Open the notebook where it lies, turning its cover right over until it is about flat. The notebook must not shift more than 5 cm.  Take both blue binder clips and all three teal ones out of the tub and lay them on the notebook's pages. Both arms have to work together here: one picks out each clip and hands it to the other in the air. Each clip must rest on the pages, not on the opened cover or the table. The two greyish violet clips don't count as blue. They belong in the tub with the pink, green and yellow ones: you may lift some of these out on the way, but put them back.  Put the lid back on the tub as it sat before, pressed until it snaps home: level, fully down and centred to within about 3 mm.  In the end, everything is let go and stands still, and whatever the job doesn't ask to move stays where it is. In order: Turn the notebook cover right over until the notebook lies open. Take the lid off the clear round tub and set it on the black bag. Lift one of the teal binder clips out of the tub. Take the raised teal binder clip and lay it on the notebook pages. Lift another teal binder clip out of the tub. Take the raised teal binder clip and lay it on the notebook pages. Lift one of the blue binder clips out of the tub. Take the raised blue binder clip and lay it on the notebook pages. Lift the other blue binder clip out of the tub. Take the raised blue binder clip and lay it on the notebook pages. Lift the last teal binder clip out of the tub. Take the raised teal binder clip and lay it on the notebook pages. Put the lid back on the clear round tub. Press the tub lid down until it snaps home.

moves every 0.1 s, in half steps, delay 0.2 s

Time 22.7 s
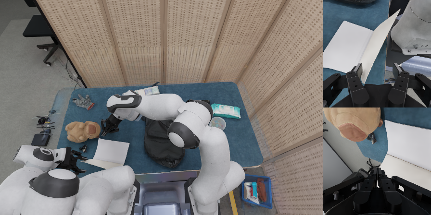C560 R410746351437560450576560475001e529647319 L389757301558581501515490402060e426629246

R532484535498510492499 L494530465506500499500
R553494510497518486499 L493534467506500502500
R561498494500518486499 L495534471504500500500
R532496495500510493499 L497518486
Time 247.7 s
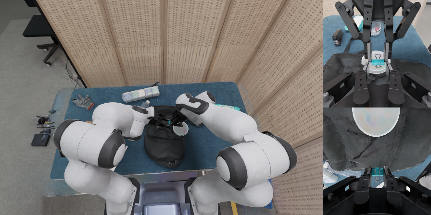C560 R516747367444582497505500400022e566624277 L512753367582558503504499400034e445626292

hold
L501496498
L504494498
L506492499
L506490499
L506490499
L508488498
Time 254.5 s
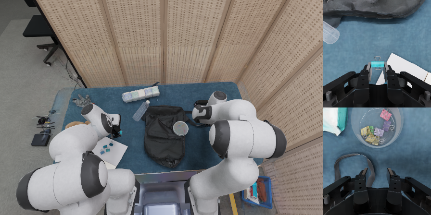C560 R578770376500600500504500400037e565626294 L427760353522598501505500400023e435624264

L459512493499502513490
L446518491500500519490
L425526487499500523490
L456516491499500513490
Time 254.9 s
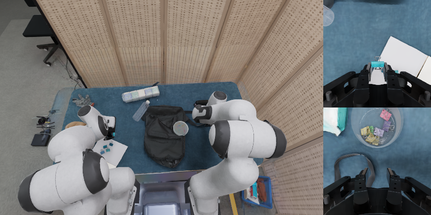C560 R578770376500600500504500400037e565626294 L416763351511599501505500400023e436624266

L468528494499500509490
L467546495499500509490
L455560492498500511490
L472540496500502507490
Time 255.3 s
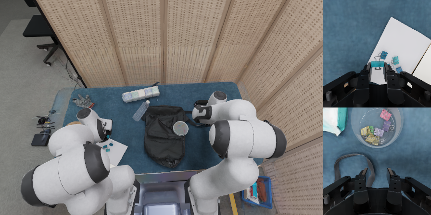C560 R578770376500600500504500400037e565626294 L407769349503600500505500400023e435624272

L489526502
L497528501
L496538500
L496532502
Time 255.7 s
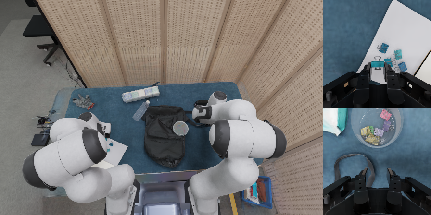C560 R578770376500600500504500400037e565626294 L404777348500600500504500400023e432624283

L498520503
L499516502
L497516501
L496514502
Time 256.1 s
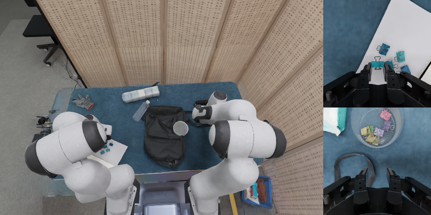C560 R578770376500600500504500400037e565626294 L403782348500600500504500400023e429626291

L496514502
L499514502
L499510502
L501504503
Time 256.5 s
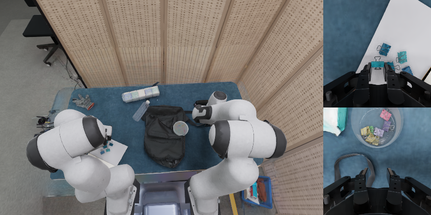C560 R578770376500600500504500400037e565626294 L402785348500600500504500400023e428627294

hold
hold
hold
R496498495493512507495 L500502500498500499514
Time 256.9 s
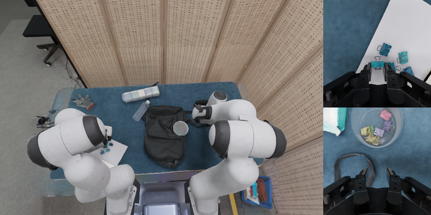C560 R578770376500600500504500400037e565626294 L402785348500600501504501400023e428627296

R492498490487524516495 L500502500498500499511
R488496492487526520500 L500500500500500500511
R489498495487526520500
R488500490485526519500 L501488498
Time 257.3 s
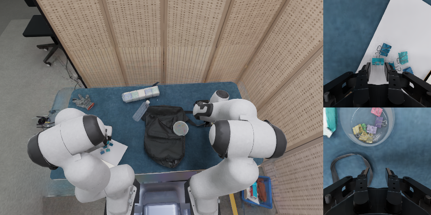C560 R577769375491599494490493401032e566627295 L403785348500600500504500400034e428627295

R490496493487526520500 L500476500
R492496495490522515500 L501448498
R492498495491518513500 L502432497
R491500496492518512500 L502422497
